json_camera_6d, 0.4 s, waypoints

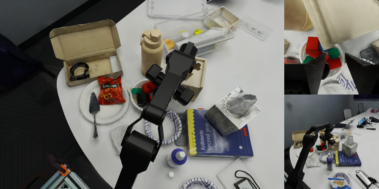R 92 -17 734, -10 27 96, 79 60 -9, 41. Camera 761, 0 -43 -90
{"arm": {"position": [0.092, -0.017, 0.734], "rotation": [0.602, -0.749, 0.278, 0.792, 0.604, -0.088], "gripper": 0.041}}

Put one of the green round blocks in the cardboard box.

{"arm": {"position": [0.080, -0.003, 0.758], "rotation": [0.607, -0.740, 0.289, 0.787, 0.610, -0.090], "gripper": 0.041}}
